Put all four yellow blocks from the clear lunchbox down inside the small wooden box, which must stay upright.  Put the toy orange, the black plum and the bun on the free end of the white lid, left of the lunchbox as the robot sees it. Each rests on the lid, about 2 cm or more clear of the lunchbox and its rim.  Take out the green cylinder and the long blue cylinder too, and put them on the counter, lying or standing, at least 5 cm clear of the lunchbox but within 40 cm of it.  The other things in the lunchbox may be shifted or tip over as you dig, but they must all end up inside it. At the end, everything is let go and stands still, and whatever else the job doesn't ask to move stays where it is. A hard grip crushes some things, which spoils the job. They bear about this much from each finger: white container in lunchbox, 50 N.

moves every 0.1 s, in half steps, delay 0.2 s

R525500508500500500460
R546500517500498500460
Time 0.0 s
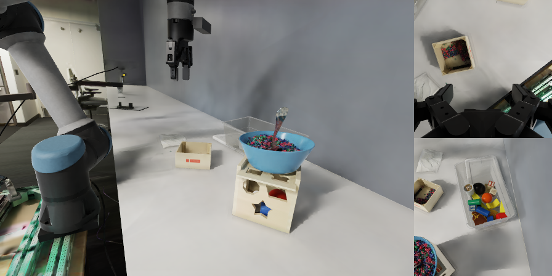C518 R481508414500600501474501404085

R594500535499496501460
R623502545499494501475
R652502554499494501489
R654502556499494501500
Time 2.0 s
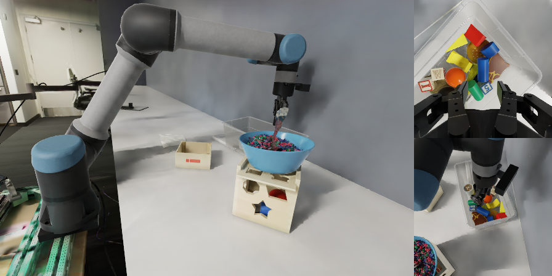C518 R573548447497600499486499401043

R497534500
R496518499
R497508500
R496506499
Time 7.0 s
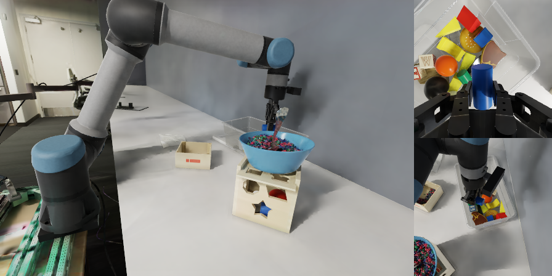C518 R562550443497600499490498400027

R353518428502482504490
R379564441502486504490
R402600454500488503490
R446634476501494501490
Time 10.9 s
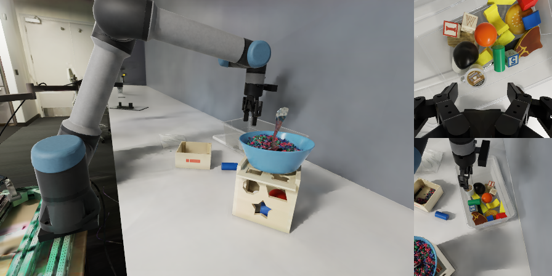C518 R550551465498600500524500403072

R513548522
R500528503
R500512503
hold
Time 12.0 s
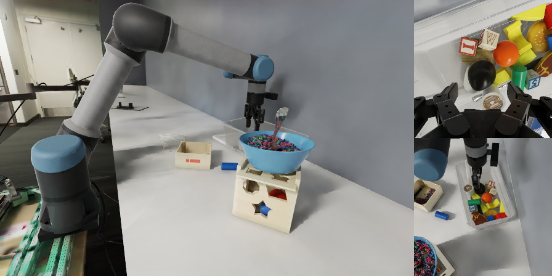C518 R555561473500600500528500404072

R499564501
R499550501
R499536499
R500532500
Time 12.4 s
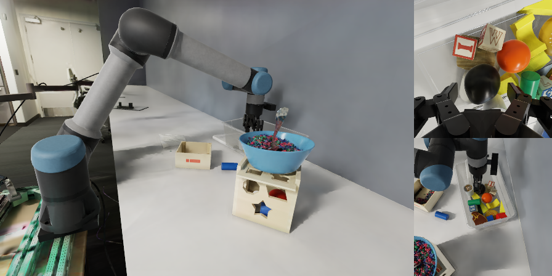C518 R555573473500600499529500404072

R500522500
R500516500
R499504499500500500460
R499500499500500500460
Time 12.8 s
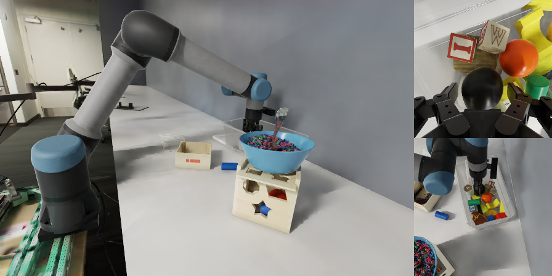C518 R555577473500600499529500404072

R499498499500500500460
R500498500500500500460
R500498500500500500460
R500498500500500500460
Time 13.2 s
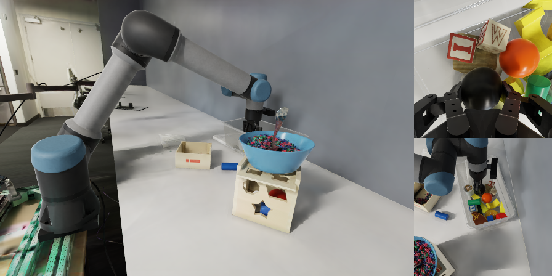C518 R555578473500600499529500404052

R500480500500500500460
R500462500
R500430500
R500410500
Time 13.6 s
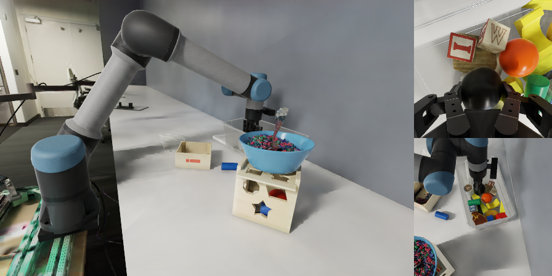C518 R555577473499600499529499404052

R501414501
R501432501
R501464501
R501480501
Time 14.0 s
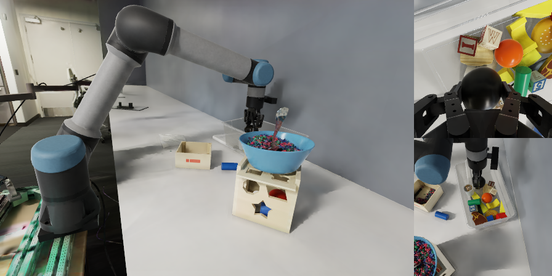C518 R555564473499600499529499404052

R501492501
R501494501
R500496500
hold
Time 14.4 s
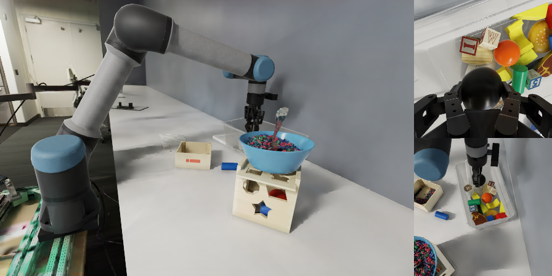C518 R555561473499600499529499404052

hold
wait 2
R501478501
R500456503
R497422524503492497490
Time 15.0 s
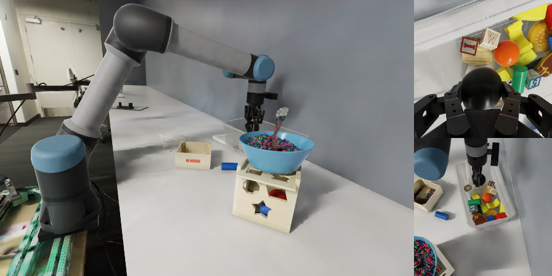C518 R555560473499600499529500404052

R491406543504484496490
R484418582505468491490
R477446608505458491490
R474480629505450488490
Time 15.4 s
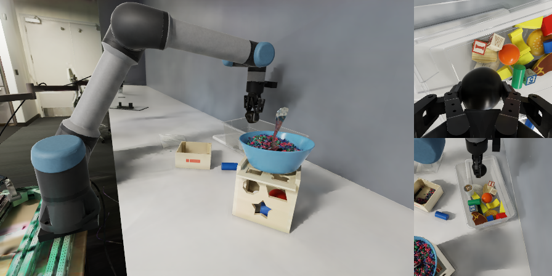C518 R554547479502600501535500406052

R474494632505450486490
R474506632503450484490
R473510633503450484490
R481538624501454487490
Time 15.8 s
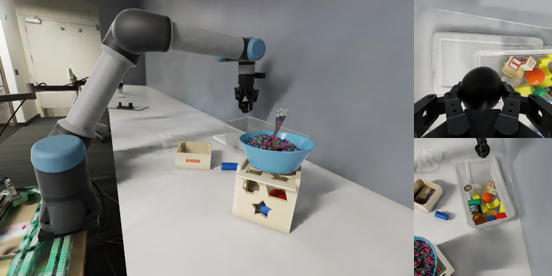C518 R549541501509599506561499421052

R487564617501460487490
R504606586499472492490
R514632563500482494490
R520640531499494499490
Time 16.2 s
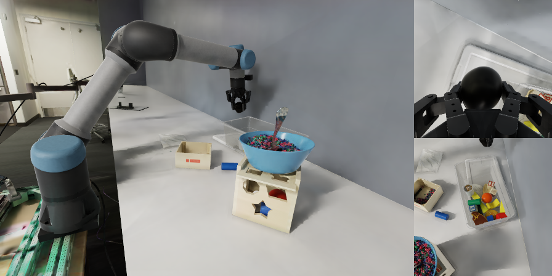C518 R546548523516598510580494440052

R520632520
R516600509
R512580508
R507554504
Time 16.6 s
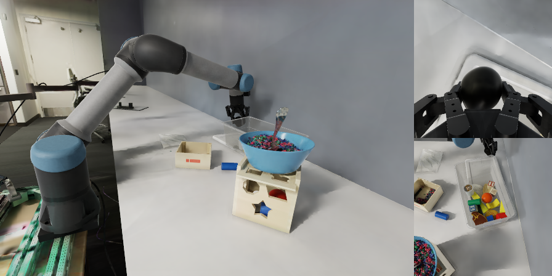C518 R548567529517598511582492444052

R504548501
R503530500
R501522499
R501514499
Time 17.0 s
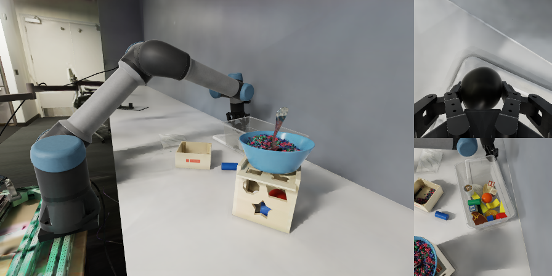C518 R550578531517598511582492444052

R500512497
R500512497
R500510497
R501506499
R501504499
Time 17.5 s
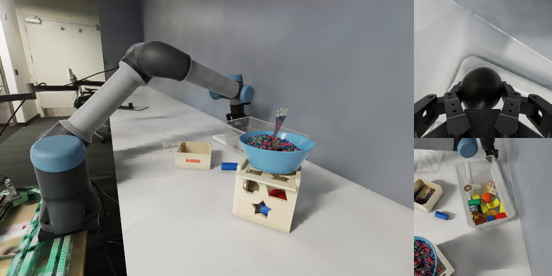C518 R550579531517598511582492444052

hold
hold
hold
R500500500500500500518
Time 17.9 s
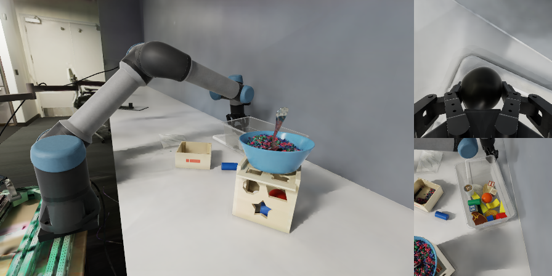C518 R550580530517598511582492444052

R500500500500500500518
R500500500500500500518
R500500500500500500513
hold
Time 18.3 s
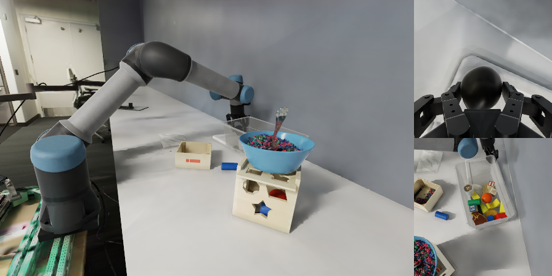C518 R550580530517598511582492444063

hold
hold
hold
hold
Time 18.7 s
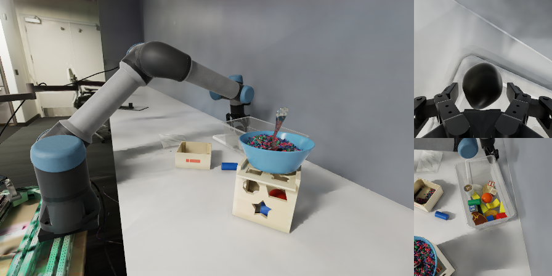C518 R550580530517598511582492444070

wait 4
R499480499
R494458498
R493412496499500504500
R494378498496500507500
R496350499495500509500
R497346497495500509500
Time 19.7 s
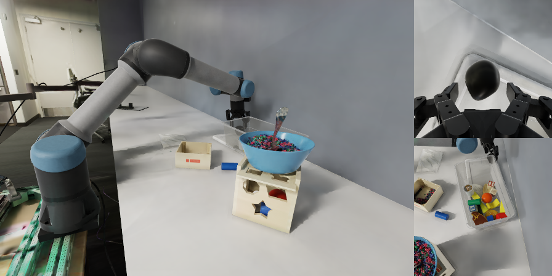C518 R549571530515598510583493444070

R504372477495496509495
R512402457496494507495
R527452412495490506495
R538474381496488504500
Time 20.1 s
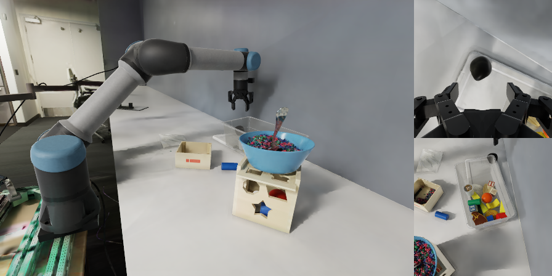C518 R550547527508599506584496445067

R546490357496486504500
R546490354498486506500
R548490353498486506500
R548490353498484506500
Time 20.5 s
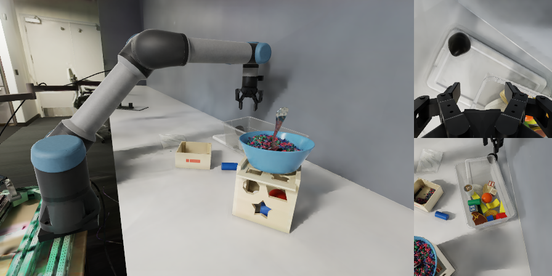C518 R557544506504600503588498452065

R545490356499484504500
R542490359498486506500
R534510386499488504500
R527530412497490503500
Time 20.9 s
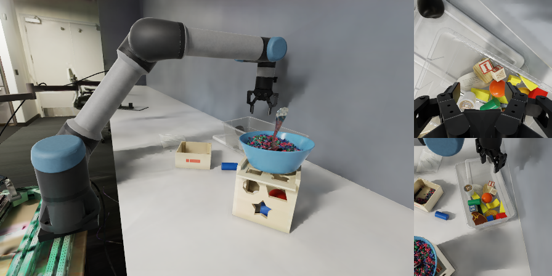C518 R566544479500600501592501461065

R510564455
R502582480
R496572499
R499550501
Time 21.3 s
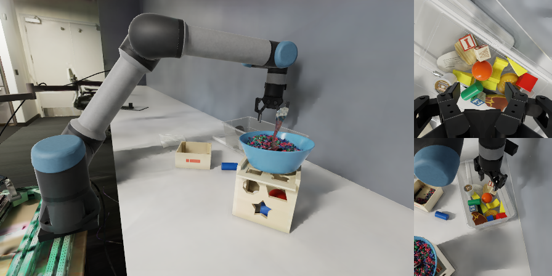C518 R570550465497600500594502465065

R499520501
R499510501
hold
hold
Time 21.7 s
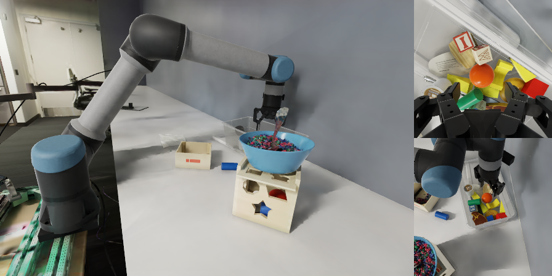C518 R570561465498600500594502465065

R496518502
R496536502
R496560502
R497570503
R497562503
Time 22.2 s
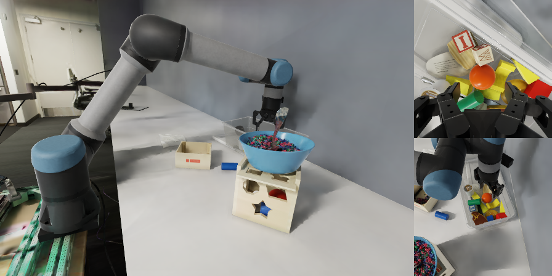C518 R569564465498600500594502466065

R497548503
R499534501
R499532501
R499522501
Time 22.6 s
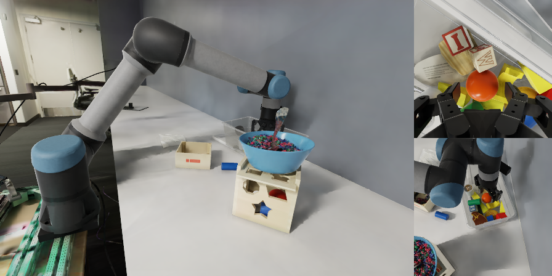C518 R569575465498600500594502466065

R499516501
R499506501500500500460
R499502501500500500460
R499500501500500500460
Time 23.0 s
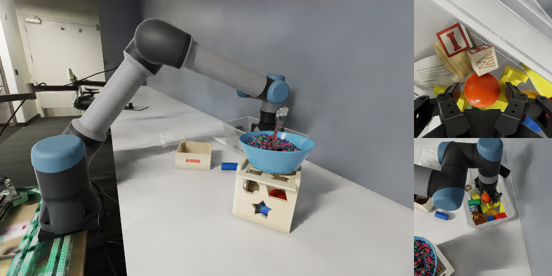C518 R569578465498600500594502466064

R499498501500500500460
R499500501500500500460
R499500501500500500460
R499480501500500500460
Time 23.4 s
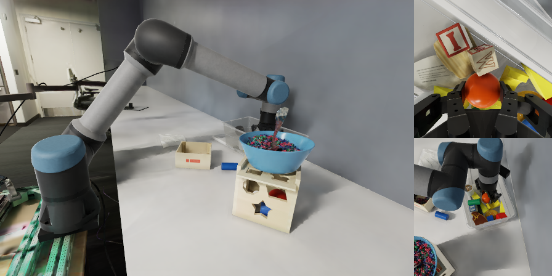C518 R569578465498600500594502466046

R499462501
R499430501
R501410501
R501412501
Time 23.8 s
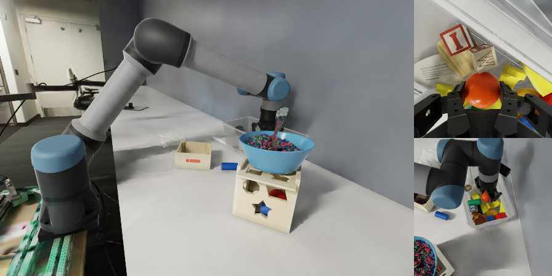C518 R569575465498600500594502466046

R503432503
R501462501
R501478501
R500488500
